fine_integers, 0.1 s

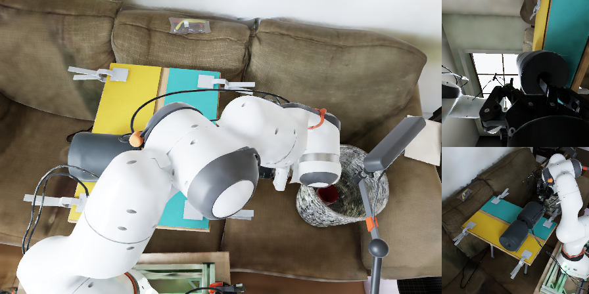R 331 -228 636, 8 100 -1, 1 -1 -100, 74. Camera 3 -204 1413, 43 -6 -90, -1 -100 6
33084,-22757,63556,-15828,543,-655,7377

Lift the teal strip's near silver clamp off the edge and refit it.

32178,-27314,63106,-15383,-16,385,7359
